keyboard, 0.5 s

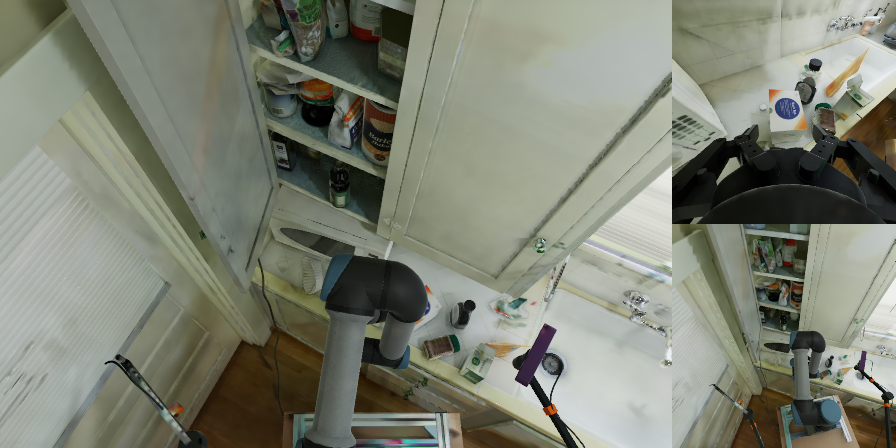R 210 1518 452, 65 71 28, 45 -7 -89, 85. Camera 1729, 0 89 45, 100 0 0

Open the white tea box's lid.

> d63 f40 w35 k2 q8 l3
